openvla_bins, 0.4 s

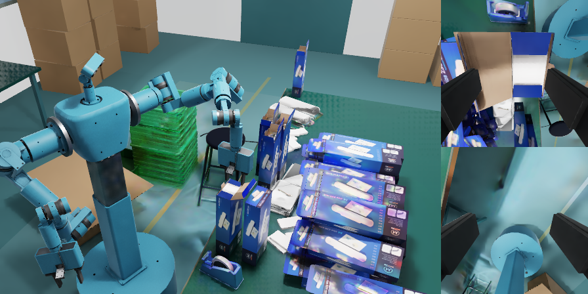R -554 495 1431, 17 89 42, -98 19 -1, 72. L 60 134 1610, 0 83 56, -87 -28 41, 65. Base. Head 41 39. Camera 1454, 0 -83 -56

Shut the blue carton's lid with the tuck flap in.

128 128 128 128 128 128 255 159 136 130 128 127 128 255 128 128 128 128 128
